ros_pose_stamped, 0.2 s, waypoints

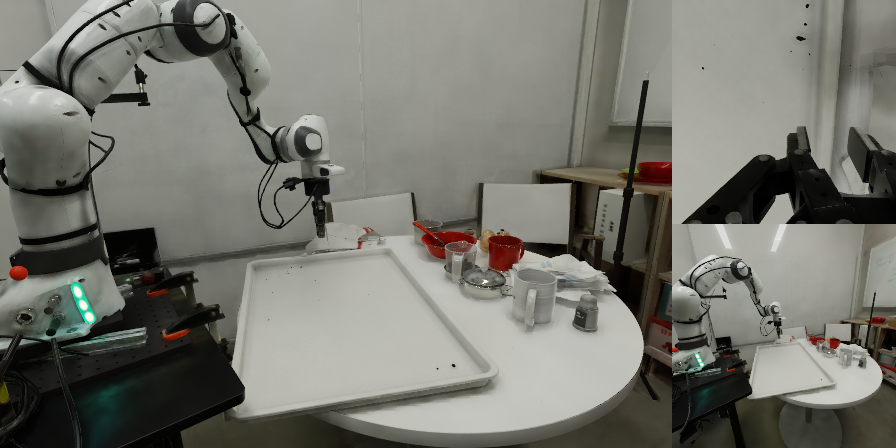R 616 199 99, -7 -13 -99, 40 90 -15, 35. Camera 63 -800 459, 50 82 -28, 84 -53 -5
pose: {position: {x: 0.6159, y: 0.1987, z: 0.0986}, orientation: {x: -0.209, y: -0.975, z: 0.072, w: 0.019}}
gripper: {position: 0.0347}

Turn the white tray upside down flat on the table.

pose: {position: {x: 0.6159, y: 0.1971, z: 0.0632}, orientation: {x: -0.201, y: -0.977, z: 0.067, w: 0.015}}
gripper: {position: 0.0343}
